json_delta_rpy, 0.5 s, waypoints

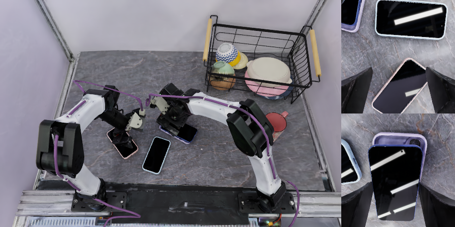R 305 22 37, 15 31 -94, 88 -48 -2, 72. L 239 185 88, -18 -64 -75, -97 25 1, 85. Camera -168 12 973, 50 3 -87, 1 -100 -3

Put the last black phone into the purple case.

{"right": {"position": {"x": 6.1, "y": 5.0, "z": -0.1}, "rotation": {"roll": 0.7, "pitch": -1.2, "yaw": -1.5}, "grip": 0.69}, "left": {"position": {"x": -0.2, "y": -0.1, "z": 0.0}, "rotation": {"roll": 0.0, "pitch": 0.1, "yaw": 0.0}}}
